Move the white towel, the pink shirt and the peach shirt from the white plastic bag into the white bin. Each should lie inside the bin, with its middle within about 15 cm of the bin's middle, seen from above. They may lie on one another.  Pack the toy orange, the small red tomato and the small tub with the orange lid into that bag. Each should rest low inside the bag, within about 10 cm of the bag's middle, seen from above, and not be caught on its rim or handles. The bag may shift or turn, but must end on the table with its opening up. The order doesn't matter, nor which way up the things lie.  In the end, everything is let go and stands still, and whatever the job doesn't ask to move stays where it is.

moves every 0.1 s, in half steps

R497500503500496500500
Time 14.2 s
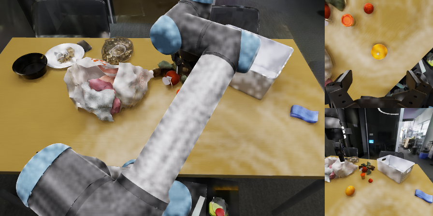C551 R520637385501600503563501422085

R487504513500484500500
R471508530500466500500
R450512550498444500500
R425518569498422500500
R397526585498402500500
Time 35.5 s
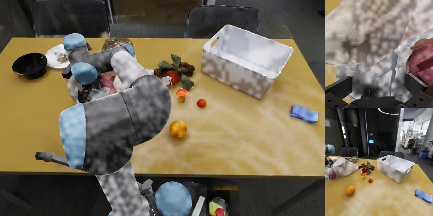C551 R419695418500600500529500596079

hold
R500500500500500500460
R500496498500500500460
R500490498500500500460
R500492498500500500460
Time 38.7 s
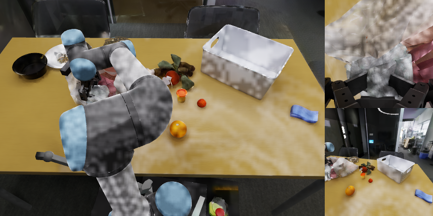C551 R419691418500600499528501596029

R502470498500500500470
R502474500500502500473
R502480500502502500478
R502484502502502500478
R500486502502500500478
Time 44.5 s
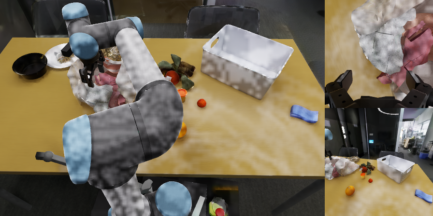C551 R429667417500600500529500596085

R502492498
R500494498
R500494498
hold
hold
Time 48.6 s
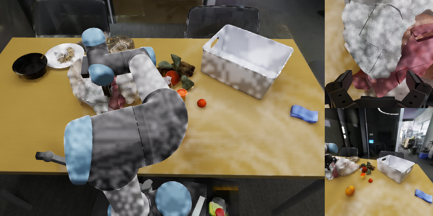C551 R438687423499599514491486599085

R495522497
R495522497
R495520497
R495520497
R495518497
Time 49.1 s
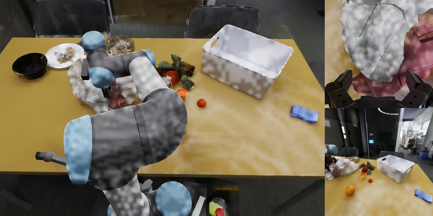C551 R438689423499599514492486599085

R495516497
R494516499
R494516499
R494514499
R494514499
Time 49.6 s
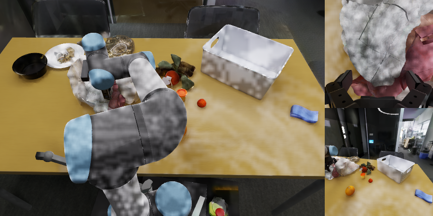C551 R438690422499599514492486599085

R496514499
R496514499
R496514499
R496514499
R496514499
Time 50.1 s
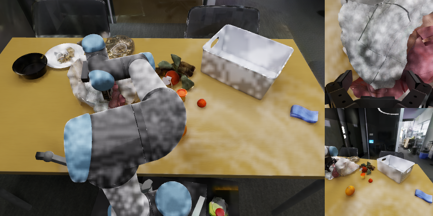C551 R437692422499599514492486599085

R497514497
R495514497
R495512497
R496510499
R496508499
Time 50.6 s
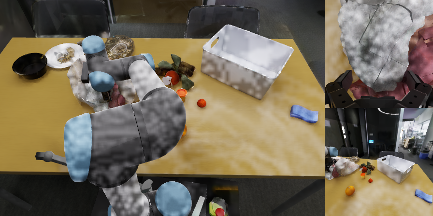C551 R437693422499599514492486599085

R498508500
R498506500
R498504500
hold
hold
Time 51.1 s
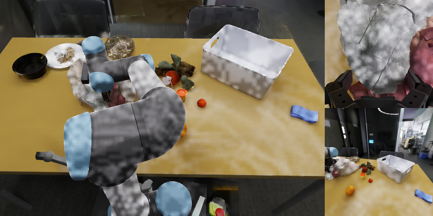C551 R437694422499599514492486599085

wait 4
R500500500
R498502500
R497504497
R497506497
R497508497
R497508497
R497508495500500500495
R497506493500500500495
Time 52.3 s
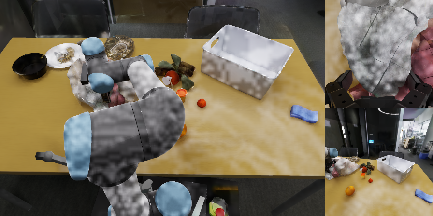C551 R436694422499599514492486599085

R499504494500500500495
R500504492
R500502492
R502502492
R501500494500500500460
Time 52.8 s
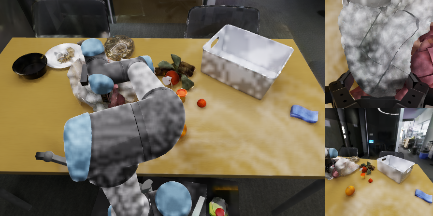C551 R436695421499599514492486599080

R501500496500500500460
R501500496500500500460
hold
R501500496500500500460
R500500498498500500460
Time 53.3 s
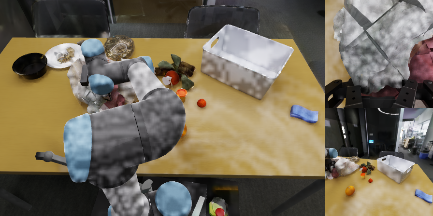C551 R436695420499599514492486599040

R500500498500500500460
R500500500500500500460
R500500500500500500464
R500500500500500500464
R500498500500500500464
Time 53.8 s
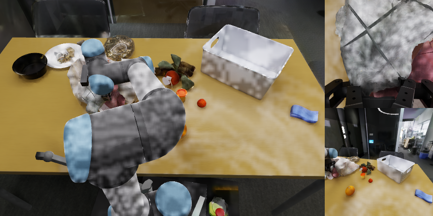C551 R436695420499599514492486599036

hold
hold
hold
hold
hold
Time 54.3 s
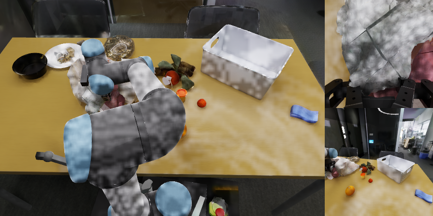C551 R436695420499599514492486599033

hold
R500500502500500500469
R500500502500500500469
R500500502500500500469
hold
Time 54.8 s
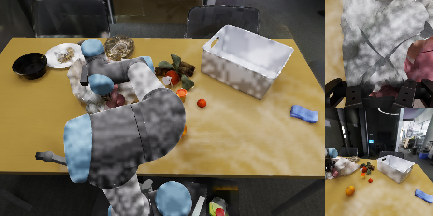C551 R436695420499599514492486599032

hold
hold
hold
hold
hold
hold
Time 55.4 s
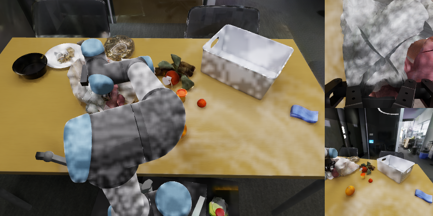C551 R436695420499599514492486599032

hold
hold
hold
hold
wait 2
R499488496
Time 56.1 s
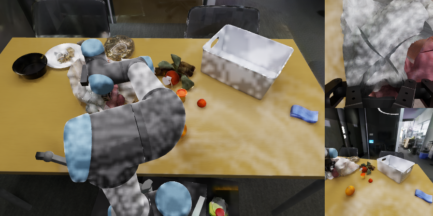C551 R436695420499599514492486599031

R497478493
R496466489
R495458487
R495454487
R495450487
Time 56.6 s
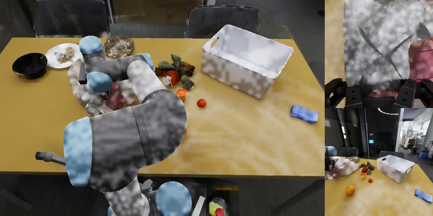C551 R436691419499599513492487599031

R495450485
R495448485
R495448485
R495448485
R496460489
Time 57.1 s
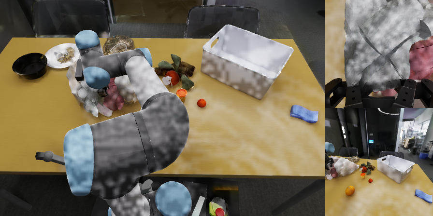C551 R435684417499599513492487599031

R498470491
R497480495
R499488496
R498490498
R500492498
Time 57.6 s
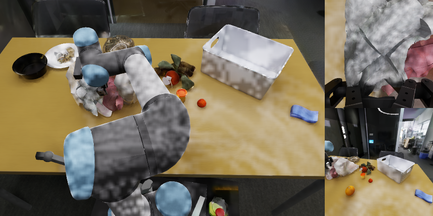C551 R435682416499599513492487599031

R500494498
R500496500
hold
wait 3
R500488500
R504454501500504500490
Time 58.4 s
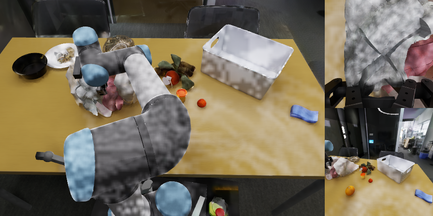C551 R435681416499599514492486599031

R509404496500510500490
R517348489500514500490
R526302475500518500490
R534272460500520500490
R541268446500520500490
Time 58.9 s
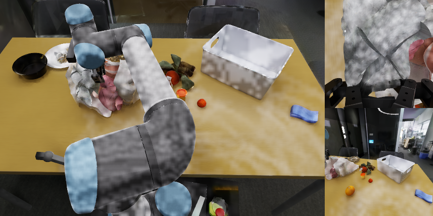C551 R437658414500599514499486599031

R541288437500518500490
R536334442500514500490
R526390459500510500490
R516436473500506500490
R509468486
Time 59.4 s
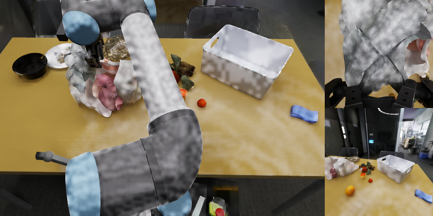C551 R441635407501599514506486599031

R506484493
R504494499
R504496501
R502500500
hold
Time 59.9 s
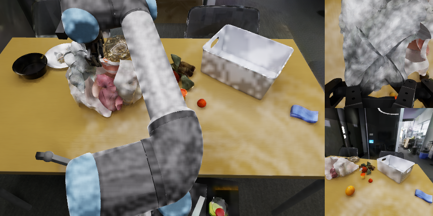C551 R442633406501599514506486599031

hold
hold
hold
R500502500500500500475
R500502500500500500484
